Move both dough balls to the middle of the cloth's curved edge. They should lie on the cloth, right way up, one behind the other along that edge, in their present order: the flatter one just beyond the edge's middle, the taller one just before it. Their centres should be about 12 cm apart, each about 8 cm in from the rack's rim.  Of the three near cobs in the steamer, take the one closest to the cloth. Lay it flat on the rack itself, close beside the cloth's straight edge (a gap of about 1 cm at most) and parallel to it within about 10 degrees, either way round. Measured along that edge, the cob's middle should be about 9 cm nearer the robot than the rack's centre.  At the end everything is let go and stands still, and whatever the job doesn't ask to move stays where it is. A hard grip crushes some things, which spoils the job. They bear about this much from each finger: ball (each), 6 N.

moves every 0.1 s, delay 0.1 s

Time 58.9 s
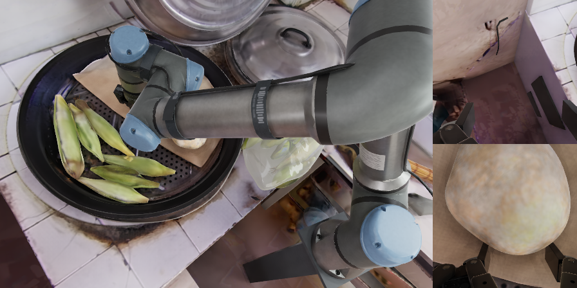C561 R480688372504599514596500471060 L352588273484587546594499535088

R509499531
R510498533
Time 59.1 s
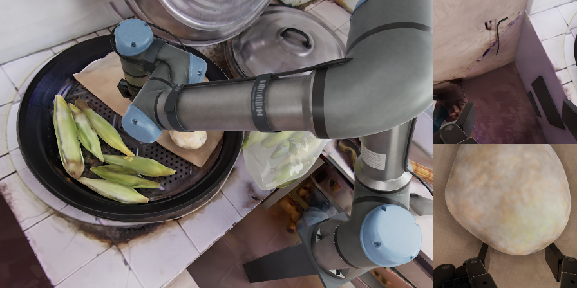C561 R481687377504599514596500471060 L352588273484587546594499535088

R510498533
R509498526
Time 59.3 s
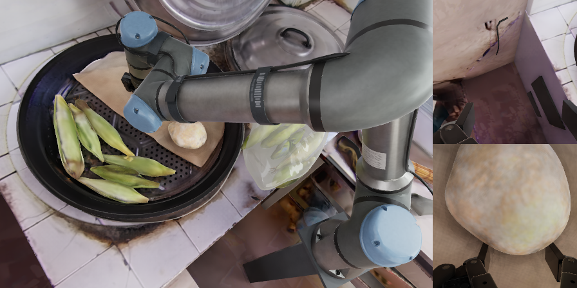C561 R483687383504599514596500471060 L352588273484587546594499535088

R506499520
R503500510
